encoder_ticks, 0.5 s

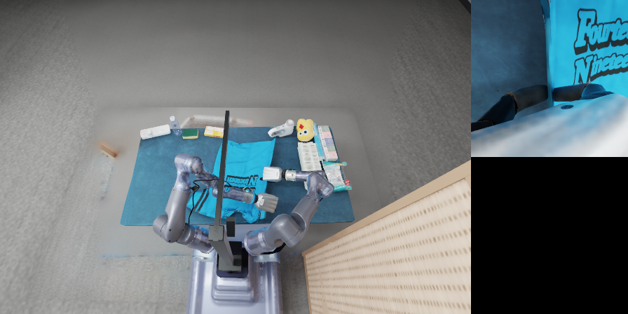R joints 52 -77 -9 -46 -131 81 15, 370 -193 118, 4 17 -99, 23 96 17, 0, tips 15 98 113, 1 103 143, -5 80 82, -21 78 76, -36 78 70. L joints -119 -77 -1 -110 58 36 44, 185 -175 210, 13 -6 -99, -23 -97 3, 4, tips -12 99 113, 6 106 144, 12 75 84, 26 81 77, 40 82 66. Camera -178 -50 1375, 49 3 -87, 3 -100 -2
2635,1173,1941,1527,558,2968,2213,0,15,98,113,1,103,143,-5,80,82,-21,78,76,-36,78,70,693,1169,2039,797,2712,2457,2551,4,-12,99,113,6,106,144,12,75,84,26,81,77,40,82,66

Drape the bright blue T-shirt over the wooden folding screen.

2635,1173,1941,1527,558,2968,2213,0,15,98,113,1,103,143,-5,80,82,-21,78,76,-36,78,70,695,1169,2040,795,2711,2463,2556,30,-11,95,122,5,114,148,12,75,84,26,81,77,40,82,66
